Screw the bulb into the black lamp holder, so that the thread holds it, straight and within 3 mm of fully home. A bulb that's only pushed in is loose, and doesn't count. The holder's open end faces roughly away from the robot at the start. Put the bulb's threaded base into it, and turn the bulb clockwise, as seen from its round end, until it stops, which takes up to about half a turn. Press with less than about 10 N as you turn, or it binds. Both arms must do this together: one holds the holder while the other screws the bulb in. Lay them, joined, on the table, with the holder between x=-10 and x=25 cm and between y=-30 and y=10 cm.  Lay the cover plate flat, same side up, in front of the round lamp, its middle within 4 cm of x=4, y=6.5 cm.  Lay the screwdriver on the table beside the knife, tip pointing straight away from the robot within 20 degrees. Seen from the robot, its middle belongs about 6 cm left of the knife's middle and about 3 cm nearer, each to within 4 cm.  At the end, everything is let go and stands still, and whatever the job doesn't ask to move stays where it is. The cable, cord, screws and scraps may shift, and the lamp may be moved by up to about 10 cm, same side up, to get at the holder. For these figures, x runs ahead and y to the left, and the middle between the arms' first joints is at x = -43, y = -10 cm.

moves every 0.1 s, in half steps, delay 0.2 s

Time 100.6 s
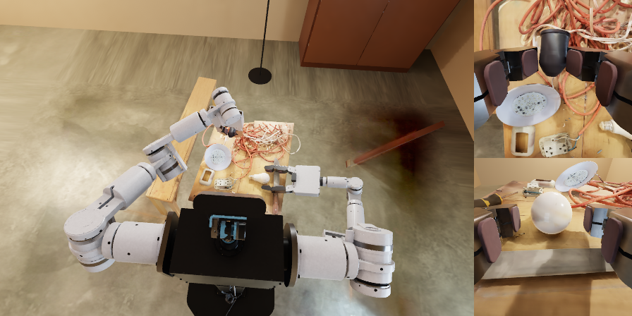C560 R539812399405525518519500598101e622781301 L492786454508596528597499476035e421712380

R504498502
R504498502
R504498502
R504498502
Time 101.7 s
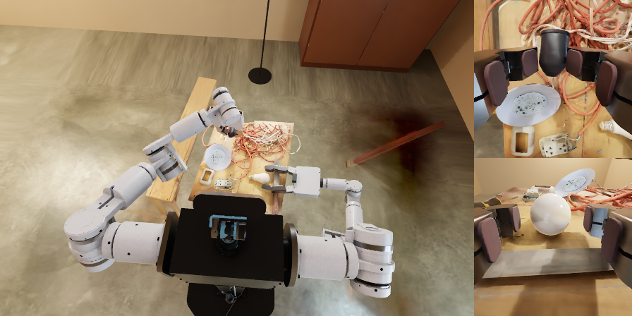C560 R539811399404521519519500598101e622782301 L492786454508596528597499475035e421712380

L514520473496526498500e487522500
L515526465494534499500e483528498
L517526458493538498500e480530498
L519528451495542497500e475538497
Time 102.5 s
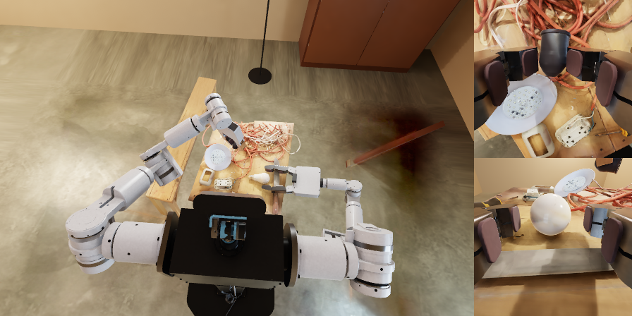C560 R539811399404521519519500598101e622782301 L500795438522596516572495431035e414723379

L513520437501554489500e468546490
L512516439504552489500e469544487
L510512440505548488500e469542487
L507508442507546486500e469540484
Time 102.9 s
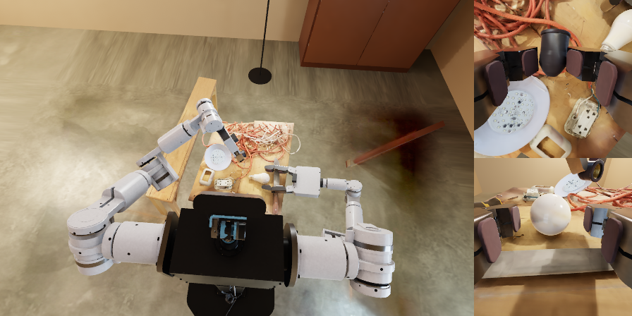C560 R539811399404521519519500598101e622782301 L503799425533594505538491408035e408732377

L502508446508542488500e472538484
L502506452507536489500e476530486
L501504460505532491500e480524488
L500502469506526492500e484520490
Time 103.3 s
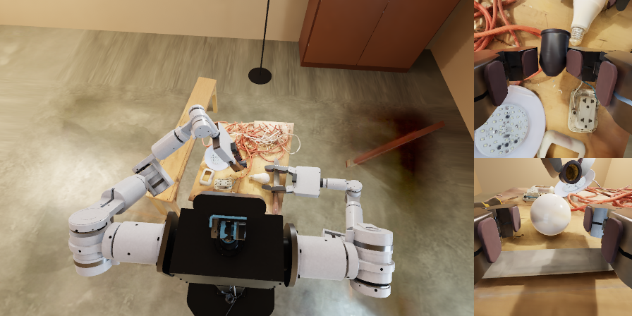C560 R539811399404521519519500598101e622782301 L505801413542591497504495400035e402740374

L501500476505518493500e487518490
L499500486502510496500e492510494
L499502496e496504498
hold
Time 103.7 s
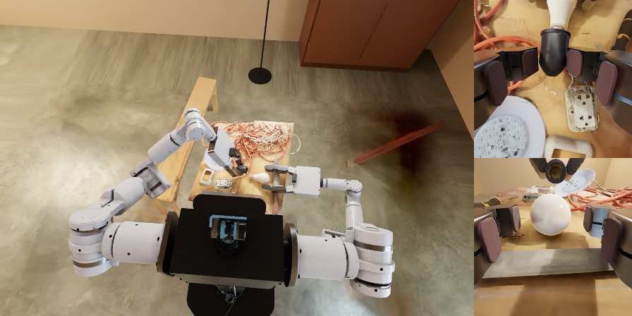C560 R539811399404521519519500598101e622782301 L505801407546589493487499401035e399744372

hold
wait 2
R499502498498500501468
R499502498498498501468
hold
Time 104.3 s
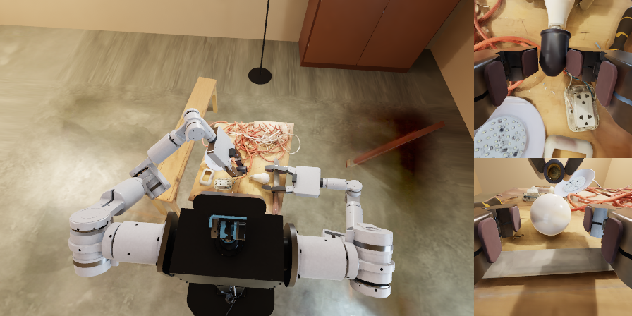C560 R539811399404521519519500598086e622782302 L505801406546588492486499401035e398745372

R497502500
R496502498
R496500498
R499502498501500502491
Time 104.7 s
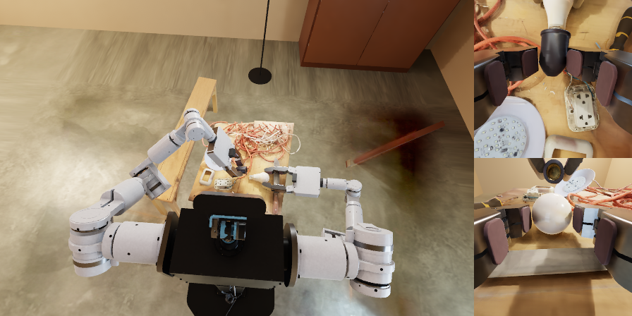C560 R539811399404520519519500598070e622781302 L505801406546588492486499401035e398745372

R499502498501500502491
R499500498498500501507
hold
R500502500500500500506
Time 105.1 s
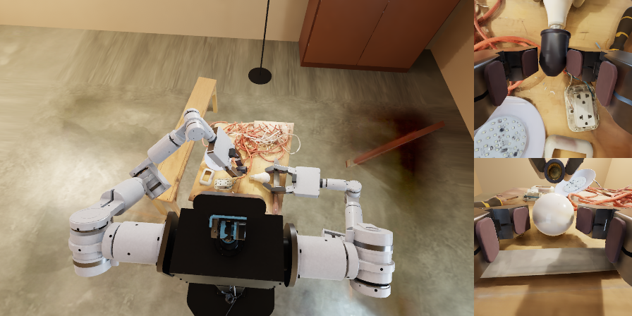C560 R538812399404520519519499598055e621782301 L505801406546588492486499401035e398745372

hold
R500500500500500500505
hold
R500500500500500500505
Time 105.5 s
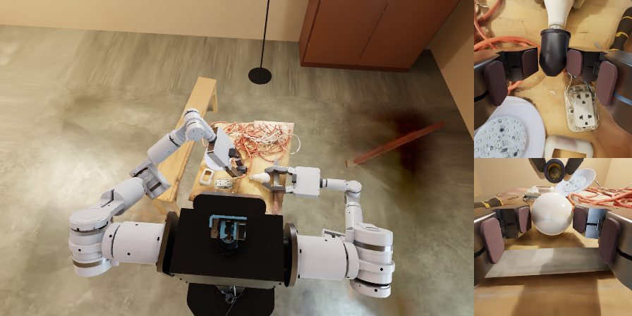C560 R538812399404520519519500598060e621782301 L505801406546588492486499401035e398745372

R500500500500500500505
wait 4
R500492500
R500484500
R494466502
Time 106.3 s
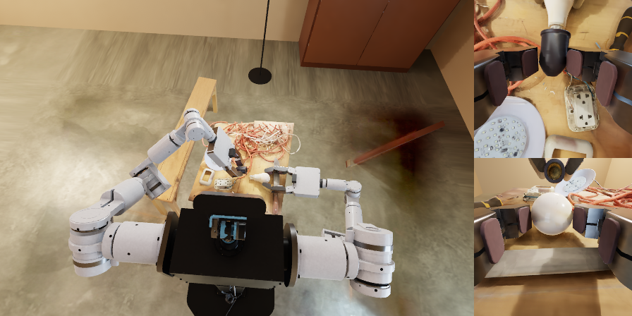C560 R538812399404520519519500598060e621782301 L505801406546588492486499401035e398745372

R489448506
R488444507500500497500
R488444507
R493468504
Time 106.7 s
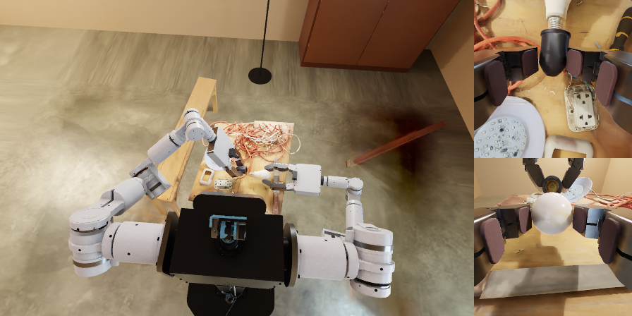C560 R537803400404520519520500598060e621782301 L505801406546588492486499401035e398745372

R498494501
R500500500
hold
R499498498
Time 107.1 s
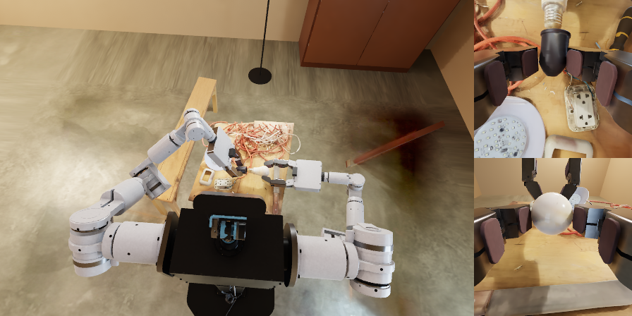C560 R536797401404520520520500598060e621782302 L505801406546588492486499401035e398745372

R497496497
hold
R499496498
R499496498
R499496498
R497496497
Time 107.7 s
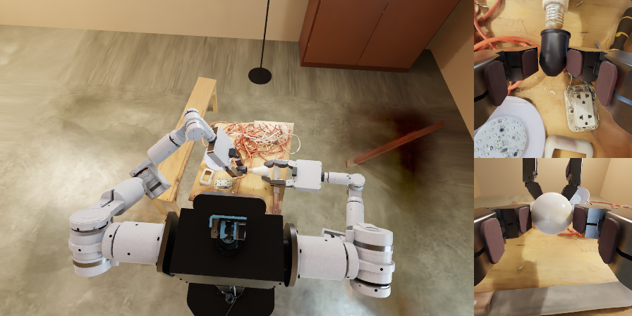C560 R536796401404520520520499598060e621782302 L505801406546588492486499401035e398745372

R497496497
R497498497
R496498498
R494498499
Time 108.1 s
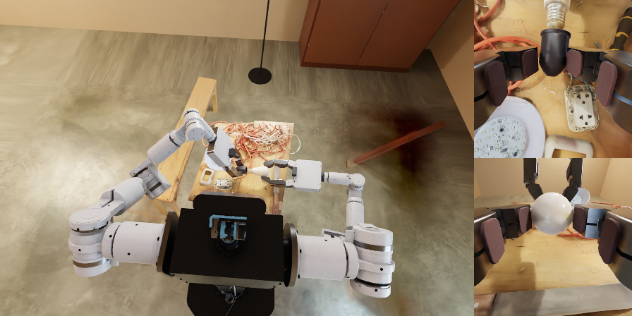C560 R535796400404520520520499598060e620782302 L505801406546588492486499401035e398745372

R494498499
R496498498
R497498500
R496500501
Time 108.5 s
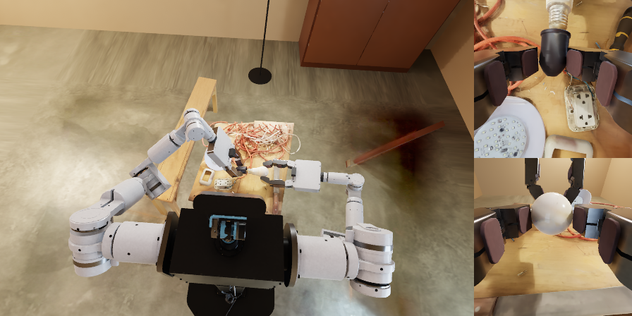C560 R534795400404520519519500598060e620782301 L505801406546588492486499401035e398745372

R494500499
R494502499
R496500501
R496500501
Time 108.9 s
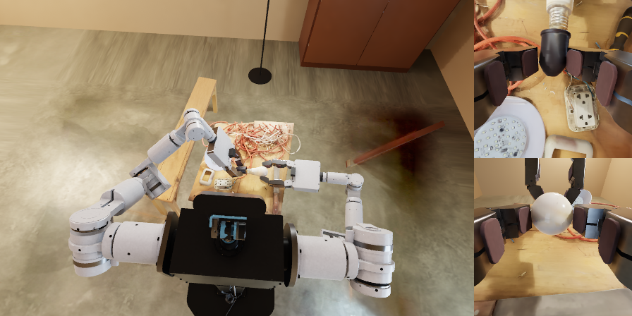C560 R534795400404520519519500598060e620782301 L505801406546588492486499401035e398745372

R496500501
R496500501
R496502501
R494502499
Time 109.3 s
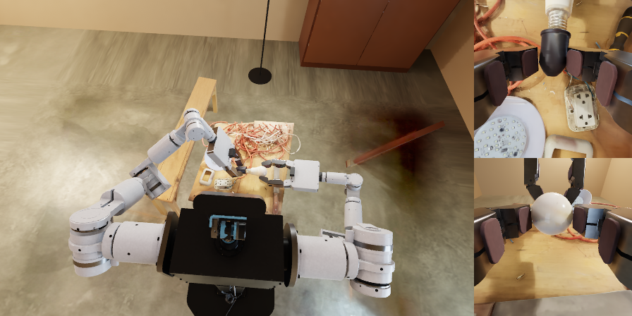C560 R533795400404520519520500598060e619782301 L505801406546588492486499401035e398745372

R494500499
R496500501
R496500501
R494500499
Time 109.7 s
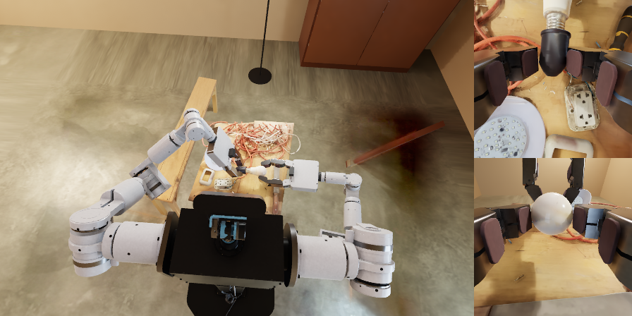C560 R532796401404520520520500598060e619782301 L504801406546588492486499401035e398745372

R494500499
R496500501
R496500501
R496502501
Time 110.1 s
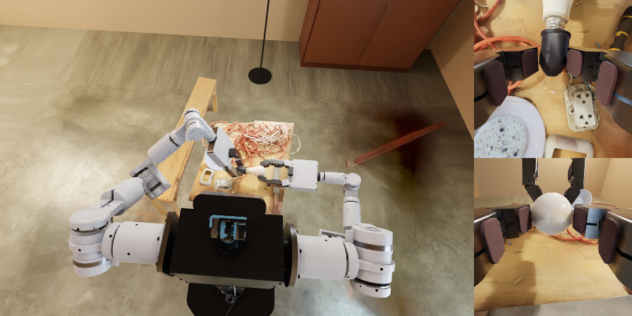C560 R531796401404520520520499598060e618782302 L504801406546588492486499401035e398745372

R497502500
R497500500
R494500499
hold
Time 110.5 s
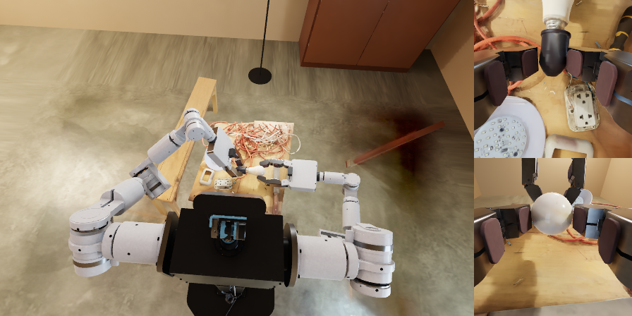C560 R530796401404520520520500598060e618783302 L504801406546588492486499401035e398745372

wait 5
R498500501
hold
R497500500494502499500
R497502500488502502500
R496502501483502504500
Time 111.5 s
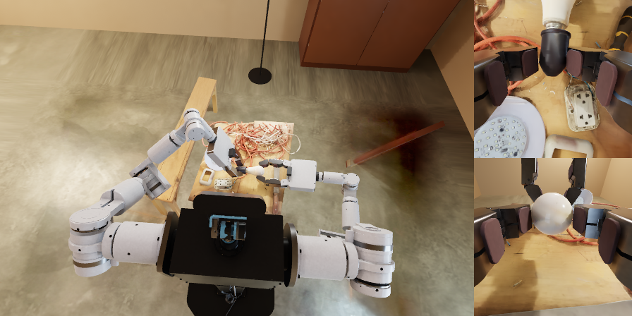C560 R529796401404521520520501598060e617783302 L504801406546588492486499401035e398745372

R496500501480504504500
R496500501477506503500
R496500501475506505500
R497500500475506505500
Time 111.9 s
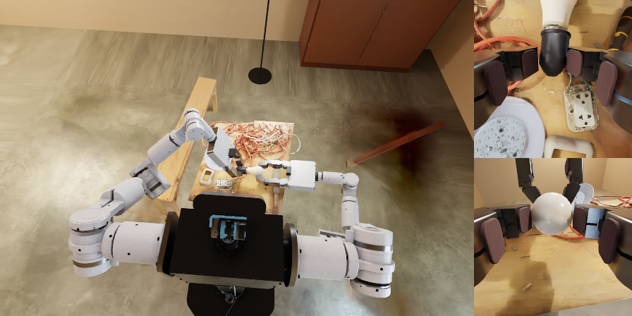C560 R529796401404521519523515596060e617783302 L505801406546588492485499401035e398745372

R497502500475506505500
R497502500478504505500
R497500500475504505500
R500500500475506505500
